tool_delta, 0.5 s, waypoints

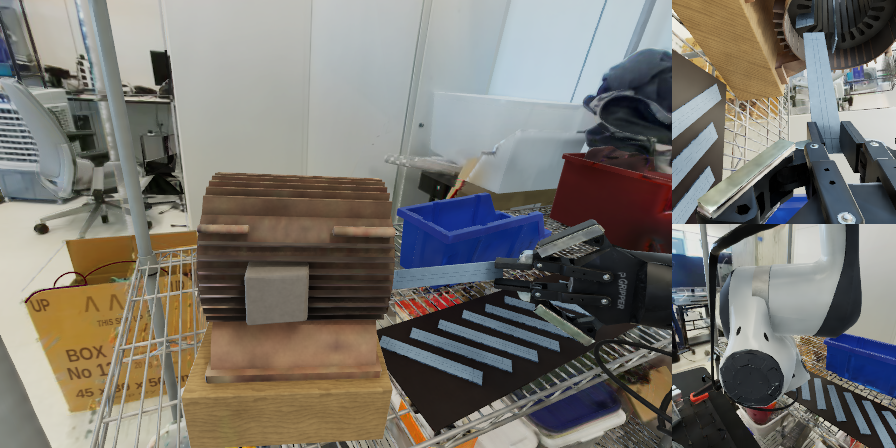R 216 200 327, -85 23 47, -13 -96 24, 21. Camera 365, 3 42 91, 100 -7 0

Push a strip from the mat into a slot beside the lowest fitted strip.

R516498525500500500479
